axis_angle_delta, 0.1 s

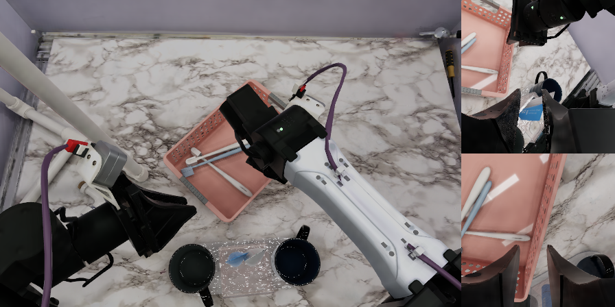R 354 -82 135, 36 -23 -90, -50 -86 2, 31. L 237 76 286, 60 -76 -26, -53 -62 57, 24. Camera 148 0 756, 34 1 -94, 2 -100 0

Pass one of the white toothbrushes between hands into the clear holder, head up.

right position: 1.1 0.7 0.5; rotation: 0.01 -0.06 1.00 16.1; gripper: 3.1
left position: 0.0 0.0 0.0; gripper: 2.4
